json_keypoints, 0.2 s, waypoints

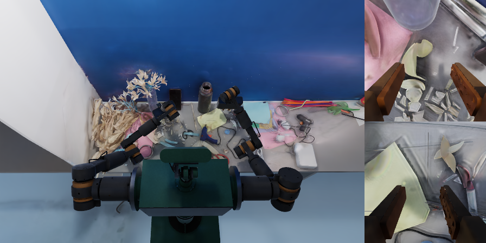R 579 -276 68, 20 0 -98, -1 -100 0, 29. L 562 148 57, 37 19 -91, 54 -84 5, 39. Camera -186 5 1266, 49 1 -87, 0 -100 -1
{"right": {"points": [555.1, -275.5, 185.9, 579.7, -251.3, 68.4, 579.2, -300.4, 68.4]}, "left": {"points": [516.7, 125.0, 166.2, 577.7, 122.9, 58.7, 545.5, 172.8, 56.0]}}

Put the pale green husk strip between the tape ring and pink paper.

{"right": {"points": [555.0, -275.4, 185.9, 579.6, -251.8, 68.4, 579.2, -299.7, 68.4]}, "left": {"points": [521.0, 127.9, 151.8, 581.9, 123.7, 44.2, 549.5, 174.5, 40.8]}}
